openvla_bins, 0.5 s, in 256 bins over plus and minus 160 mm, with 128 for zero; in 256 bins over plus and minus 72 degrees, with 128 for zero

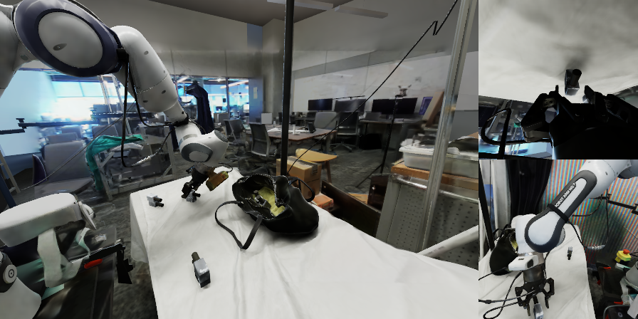R -235 157 811, -49 72 49, -43 29 -86, 65. Camera 435, -4 -95 -30

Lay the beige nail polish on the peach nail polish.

134 57 101 128 128 128 193
